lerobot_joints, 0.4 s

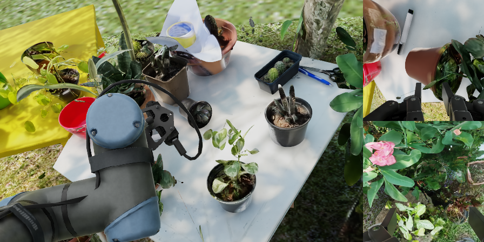R joints -73 -54 -112 -77 81 14, 374 -376 420, 46 -3 -89, -2 -100 3, 88. L joints -65 -70 -151 -18 103 68, 360 395 140, 34 41 -84, -54 -65 -54, 28. Camera 0 0 713, 59 39 -71, 32 -92 -24
{"right_j1.pos": -73.3, "right_j2.pos": -54.5, "right_j3.pos": -112.0, "right_j4.pos": -77.3, "right_j5.pos": 80.7, "right_j6.pos": 14.2, "right_grip.pos": 100, "left_j1.pos": -65.0, "left_j2.pos": -70.0, "left_j3.pos": -151.4, "left_j4.pos": -18.4, "left_j5.pos": 103.1, "left_j6.pos": 67.7, "left_grip.pos": 32}

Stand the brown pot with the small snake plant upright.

{"right_j1.pos": -73.3, "right_j2.pos": -54.5, "right_j3.pos": -112.0, "right_j4.pos": -77.3, "right_j5.pos": 80.7, "right_j6.pos": 14.2, "right_grip.pos": 100, "left_j1.pos": -64.6, "left_j2.pos": -72.1, "left_j3.pos": -151.8, "left_j4.pos": -15.7, "left_j5.pos": 102.9, "left_j6.pos": 68.0, "left_grip.pos": 32}
